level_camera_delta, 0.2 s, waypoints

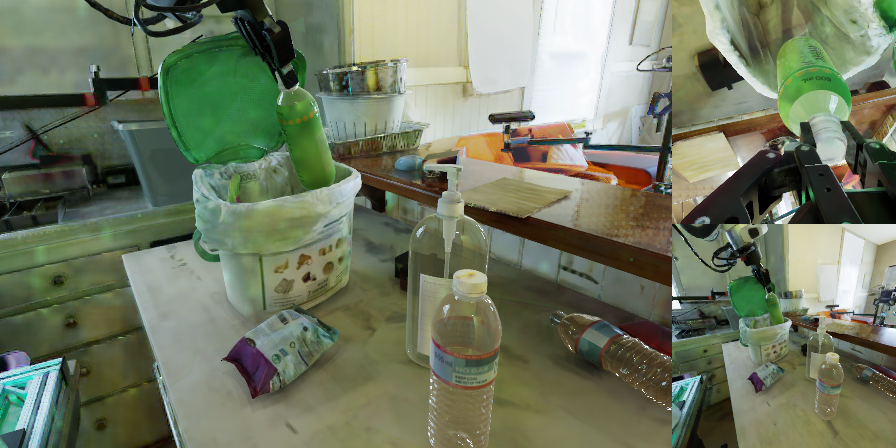R -75 -2 644, 33 82 46, -52 -25 81, 26. Camera 368, -1 34 94, 100 4 0

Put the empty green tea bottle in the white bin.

R495541501499498498474
